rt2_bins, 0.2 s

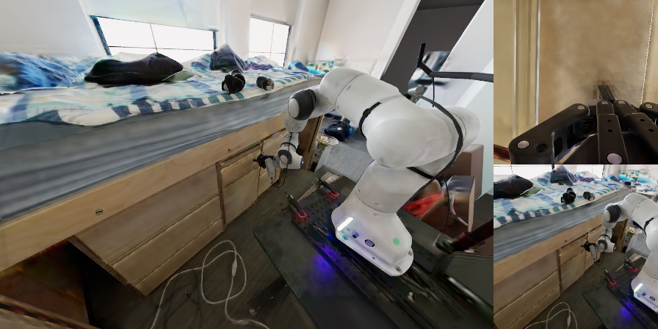R 702 -99 -545, 86 39 -34, 31 14 94, 0. Camera -48 488 111, 66 -46 -59, -54 -84 4

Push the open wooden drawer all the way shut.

0 132 128 128 128 128 128 255
